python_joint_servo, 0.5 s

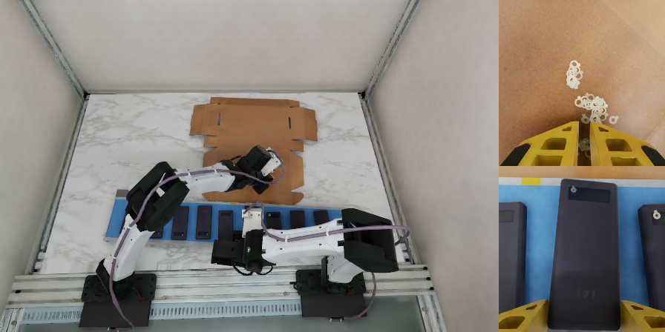R joints 84 87 47 -46 34 82, 127 -71 64, 57 -2 -82, -3 -100 0, 46. L joints -51 128 87 -11 0 0, 345 -135 22, 38 -48 -79, -79 -62 0, 7. Camera -157 -26 977, 50 -5 -87, -3 -100 4
right.servo_j([1.460, 1.522, 0.827, -0.809, 0.597, 1.436])
right.gripper.move(0.046)
left.servo_j([-0.891, 2.240, 1.524, -0.193, -0.003, 0.005])
left.gripper.move(0.007)

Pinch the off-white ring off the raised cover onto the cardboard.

right.servo_j([1.459, 1.565, 0.791, -0.730, 0.596, 1.438])
right.gripper.move(0.000)
left.servo_j([-0.891, 2.204, 1.557, -0.262, -0.005, 0.001])
left.gripper.move(0.014)
